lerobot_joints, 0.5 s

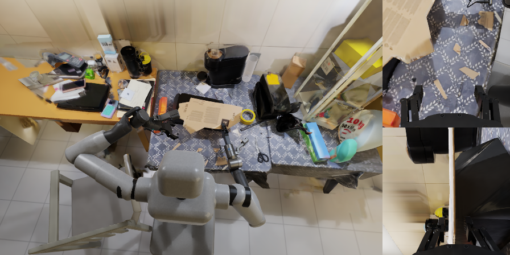R joints -11 30 -15 -99 115 0 13, 496 -216 122, 96 27 3, 3 1 -100, 28. L joints -86 66 73 -123 -75 61 -27, 358 76 279, 20 -58 -79, -95 -32 0, 72. Camera -170 -33 1336, 47 2 -88, 6 -100 1
{"right_j1.pos": -11.5, "right_j2.pos": 30.1, "right_j3.pos": -15.4, "right_j4.pos": -98.6, "right_j5.pos": 114.8, "right_j6.pos": 0.1, "right_j7.pos": 13.1, "right_grip.pos": 39, "left_j1.pos": -85.7, "left_j2.pos": 65.7, "left_j3.pos": 73.3, "left_j4.pos": -122.6, "left_j5.pos": -75.4, "left_j6.pos": 60.9, "left_j7.pos": -26.5, "left_grip.pos": 100}

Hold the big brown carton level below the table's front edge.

{"right_j1.pos": -12.3, "right_j2.pos": 16.4, "right_j3.pos": -21.5, "right_j4.pos": -101.5, "right_j5.pos": 104.2, "right_j6.pos": -20.4, "right_j7.pos": 9.3, "right_grip.pos": 41, "left_j1.pos": -85.7, "left_j2.pos": 65.7, "left_j3.pos": 73.3, "left_j4.pos": -122.6, "left_j5.pos": -75.4, "left_j6.pos": 60.9, "left_j7.pos": -26.5, "left_grip.pos": 100}
